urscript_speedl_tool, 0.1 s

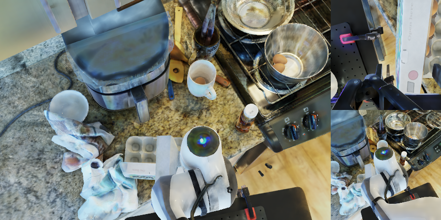R 77 1164 208, 1 100 -1, 6 1 100, 74. Camera 1284, 0 95 32, 100 0 0

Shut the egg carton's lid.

speedl(in_tool([-0.002, -0.003, 0.030, 0.00, 0.00, 0.00]), a=5)
rq_move(36)
